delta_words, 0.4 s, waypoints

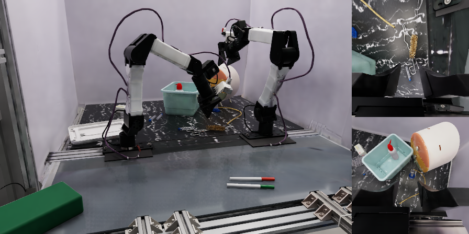R 261 158 1447, -42 49 76, 88 1 48, 58. L 152 355 1169, 48 84 23, 4 25 -97, 54. Camera 456, 0 31 95, 100 0 0

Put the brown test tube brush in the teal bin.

R right 8 up 2 near 27 tipaway 1 ccw 4 L right 20 down 6 cw 3 tipright 2 close 1
